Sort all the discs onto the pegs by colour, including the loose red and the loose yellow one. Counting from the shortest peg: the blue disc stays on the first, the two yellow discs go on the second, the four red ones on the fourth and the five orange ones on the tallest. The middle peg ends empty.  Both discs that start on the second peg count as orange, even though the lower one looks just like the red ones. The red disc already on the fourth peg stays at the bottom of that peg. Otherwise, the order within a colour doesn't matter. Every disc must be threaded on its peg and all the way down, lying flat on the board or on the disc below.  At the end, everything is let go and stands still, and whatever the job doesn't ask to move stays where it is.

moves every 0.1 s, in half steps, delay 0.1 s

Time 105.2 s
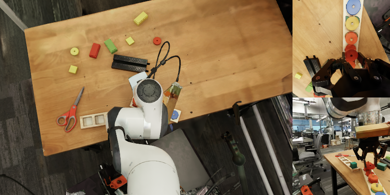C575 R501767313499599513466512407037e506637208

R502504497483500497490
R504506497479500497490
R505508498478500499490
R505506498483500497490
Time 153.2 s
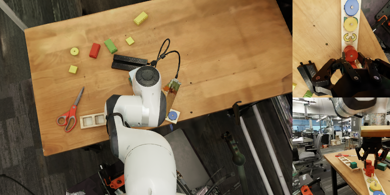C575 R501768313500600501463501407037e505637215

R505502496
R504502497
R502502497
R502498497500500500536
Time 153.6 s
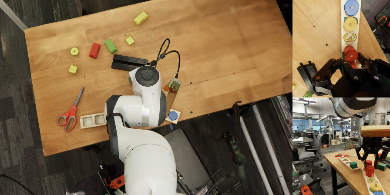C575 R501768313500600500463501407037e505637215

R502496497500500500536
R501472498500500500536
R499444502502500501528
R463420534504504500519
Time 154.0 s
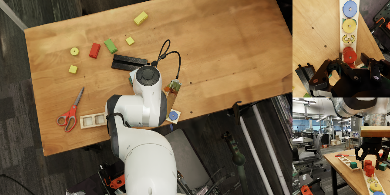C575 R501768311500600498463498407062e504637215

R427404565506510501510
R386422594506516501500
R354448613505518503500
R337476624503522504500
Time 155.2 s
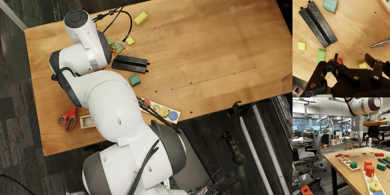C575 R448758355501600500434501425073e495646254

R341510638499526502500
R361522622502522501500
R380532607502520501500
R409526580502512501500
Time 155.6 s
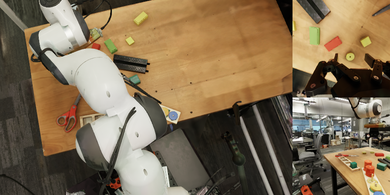C575 R427762373500600499423500436073e486661272

R431514558503506499500
R452496537
R466480524
R472472514
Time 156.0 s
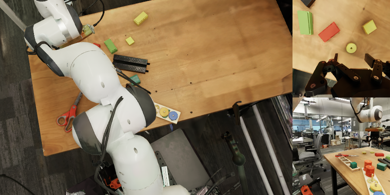C575 R421767379500600498421499439073e482670280

R477472508
R476474505
R477478503
R479480500
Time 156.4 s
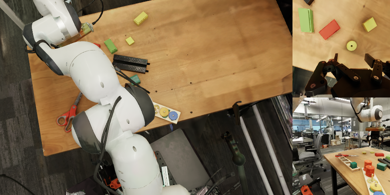C575 R420765380501600499421500438073e481671280

R487488499
R496494500
hold
R504500500
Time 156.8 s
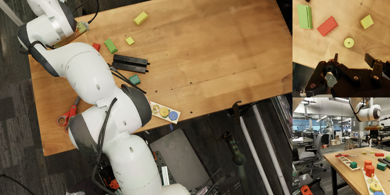C575 R418764380501600500422501438073e479671279

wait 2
R497498496
R497498496
R497498496
R497498496
R497498496
R497498496
R497498496
R499498497
hold
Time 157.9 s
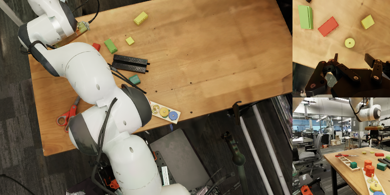C575 R418764380501600500422501438073e479671279

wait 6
R508516486
R515532477
R515558477
R512578484
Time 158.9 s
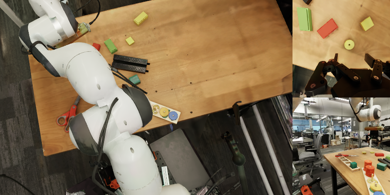C575 R420767378501600499421500438073e480670279

R510574487
R508562490
R506550497
R504542500
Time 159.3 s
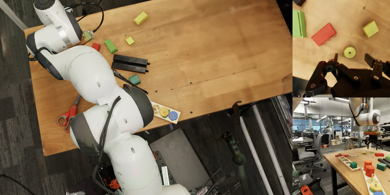C575 R421775375501600498422500438073e480670279

R502530505
R502522508
R500516512
R500514512
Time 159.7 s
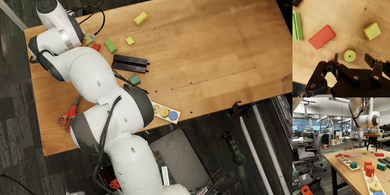C575 R421777374501600498422499438073e480670279

R500514512
R500514512
R500512509
R499510506
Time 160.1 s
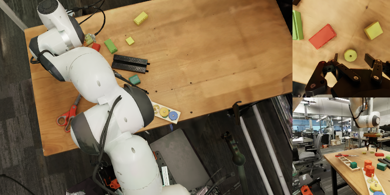C575 R421778375500600499421500438073e480670280

R498506503
hold
hold
hold
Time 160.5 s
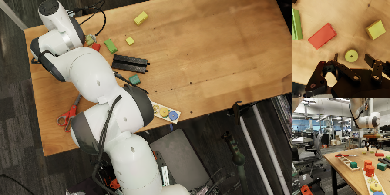C575 R421779375500600500422500438073e480671280

hold
hold
R503498504500500500460
R503498504500500500460
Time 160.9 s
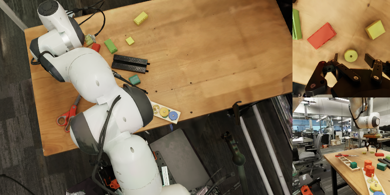C575 R421779375500600500422500438070e480671280

R501498503500500500460
R501498503500500500460
R501498503500500500460
R501498503500500500460
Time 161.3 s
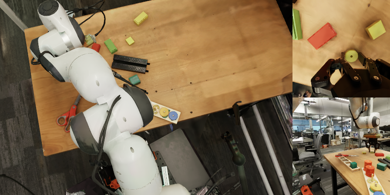C575 R421779375500600500422500438036e480671280

R502498501500500500464
R500498500500500500464
R500498500500500500464
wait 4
R501476498
R501452498
R503400495500496500490
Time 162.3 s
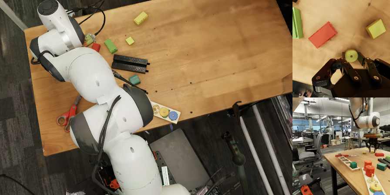C575 R421778377500600501422501438036e480670279

R506358490498494499490
R544362458499490497490
R580386426498488499490
R619436394498484499490
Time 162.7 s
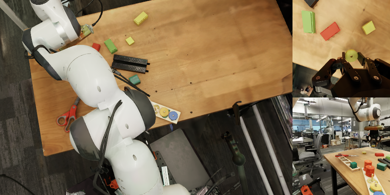C575 R424759377502600504424504435036e483663273

R642476369497484498490
R652498356497482501490
R651504348501482503490
R649502347503482504490
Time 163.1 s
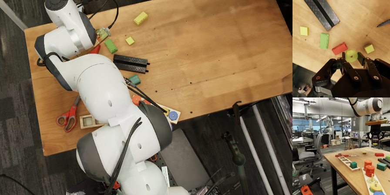C575 R442755365504600503430505429036e491651262

R649498347505482503490
R648496349505482503490
R649494352508482502490
R647494355508480502490
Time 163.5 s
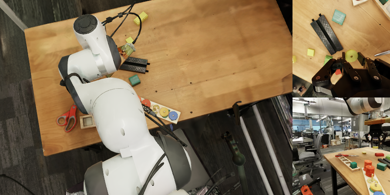C575 R467756346505600504438507422036e499641241

R644494358507480504490
R642494361509480505490
R640494365509482505490
R637494366510482506490
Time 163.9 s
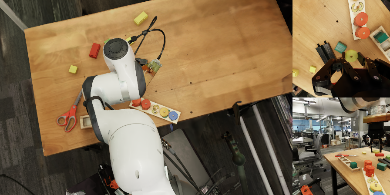C575 R490756329506600506447508415036e504637220

R633494368510482506490
R629500372510482506490
R626508378511482504490
R591536407512482502490
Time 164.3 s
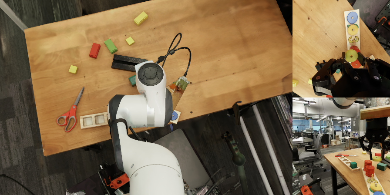C575 R512756312504600508455509411036e507638202

R557564435512484502490
R521568462511484501490
R505562480507486499490
R500544491504490500490
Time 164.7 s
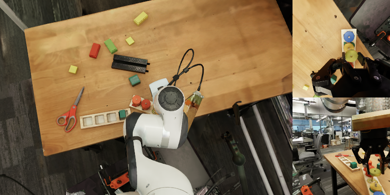C575 R519764304503599513461513409036e508640195

R502534497
R504524500
R504520500
R503518499
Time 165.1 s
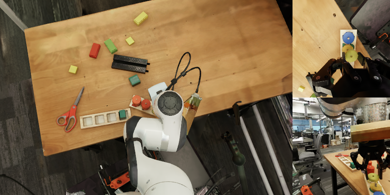C575 R519767304503599513464513408036e508639197

R503518499
R502516497
R502512497
R502510497
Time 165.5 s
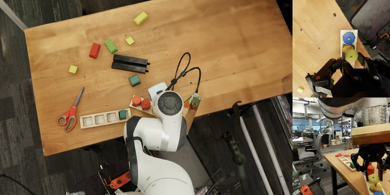C575 R519768304503599513464513408036e508639199

R502508497
R502508497
R502508497
R501506498
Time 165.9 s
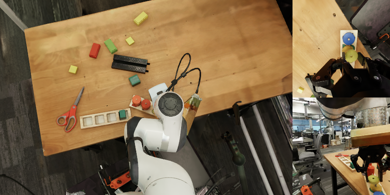C575 R519769303502599514464514408036e508639199

hold
hold
hold
hold
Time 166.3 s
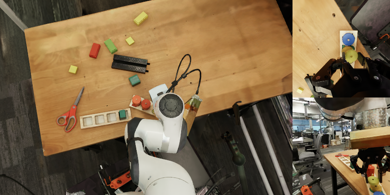C575 R519770303502599514464514408036e508639199

R503502502
R509506505
R507506504
R504506505
R504506509
R503506515
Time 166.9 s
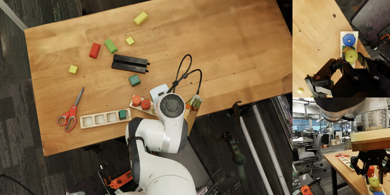C575 R520771304502599514464514408036e509638201

R503504515
R503502515
R502502513
R501502510
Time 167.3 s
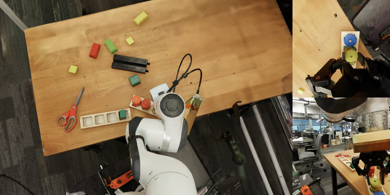C575 R520771305502599515464515408036e509638202

R501504507
R501504507
R500504504
R500506504496500500490
R499508502493500501490
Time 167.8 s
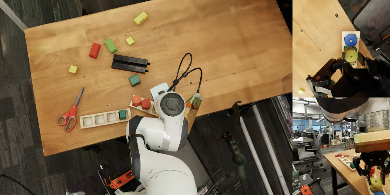C575 R520771306502599515464515408036e509638204

R498510499486500501490
R497512496480500503490
R497512498476500505490
R497512501475502504490
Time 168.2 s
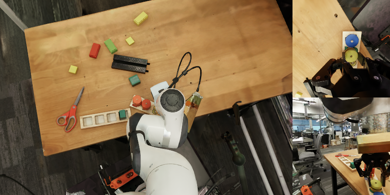C575 R521773305502599510464510407036e509637207

R496506503481502505490
R495504502488502505490
R494504499493502505490
R493504496494502503490
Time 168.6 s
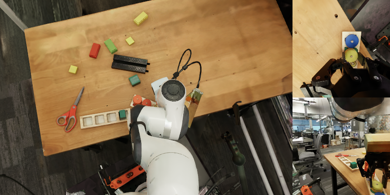C575 R521774306502600503464503407036e509637212

R492502493494502503490
R492502493495502504490
R492502493495502504490
R492502493495502504490
R492502493
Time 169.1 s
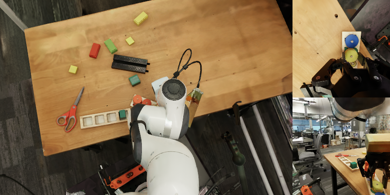C575 R521774306501600502464503407036e509637212

R492502493
R494502494
R494502494497500501536
R496500495498500499536
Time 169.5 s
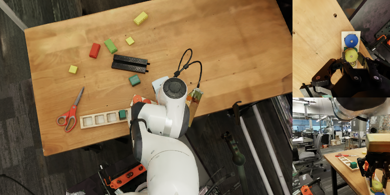C575 R521774306500600501463501407036e509637213

R497484496500500500536
R499464502502500501529
R502424505503500499520
R502388508505500498510
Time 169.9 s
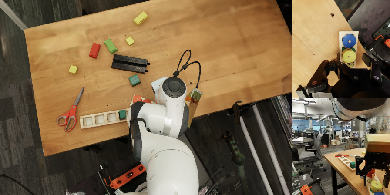C575 R520774304500600497464497407066e509637212

R501366510507500499500
R502358505510500499500
R503372502510502499500
R503390499508502498500
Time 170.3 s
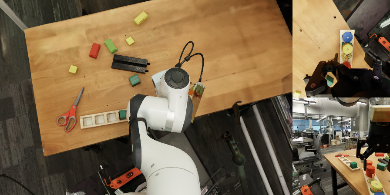C575 R520756305499600497465497407072e509638202

R503418499506502497500
R504440500506502497500
R505460503506502497500
R506472501505504496500
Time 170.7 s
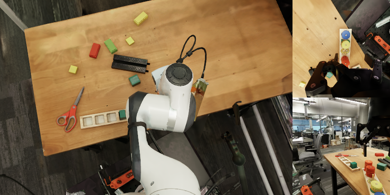C575 R520748305499600498465498406072e509640195

R506478501505504496500
R505480503505504496500
R507480504505504496500
R507480504505504496500
R508482502505504496500
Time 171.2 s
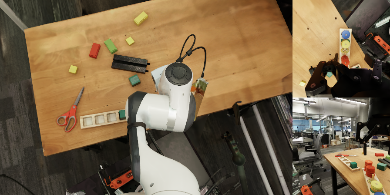C575 R519747305499600499465498406072e509640194

R508486498504504497500
R508492498
R506498497
R504502497
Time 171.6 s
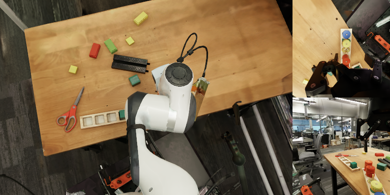C575 R520745306500600501464500407072e508641193

R502506497
R501506498
R501506498
R503506499
R503504499
R502504501
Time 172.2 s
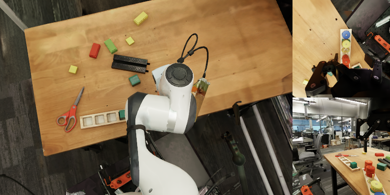C575 R520745305500600500463500407072e508641192

R503502502
hold
hold
hold
hold
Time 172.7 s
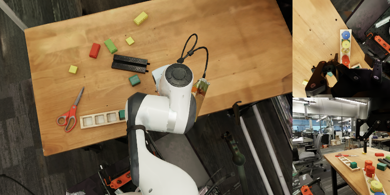C575 R520745305500600500464500407072e508641192

hold
hold
hold
hold
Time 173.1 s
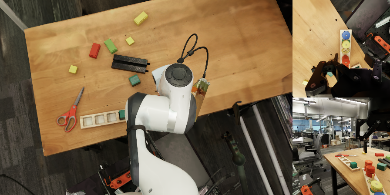C575 R520745305500600500464500407072e508641192

hold
hold
hold
hold
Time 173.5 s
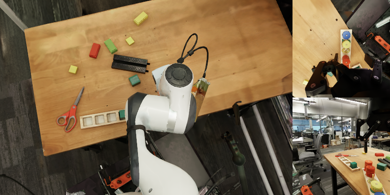C575 R520745305500600500464500407072e508641192

hold
hold
